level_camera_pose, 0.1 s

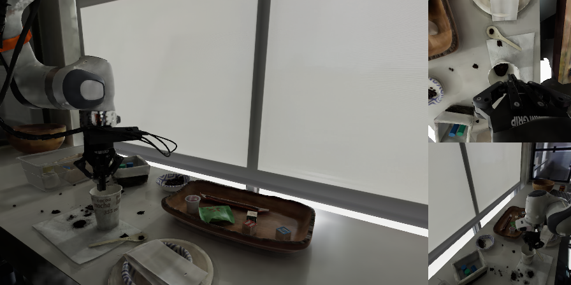R -313 285 629, -2 100 -2, -69 -3 -72, 6. Camera 419, 1 23 97, 100 -3 0
R422571407498600498431497428006

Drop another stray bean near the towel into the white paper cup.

R423572410500600500431500428000
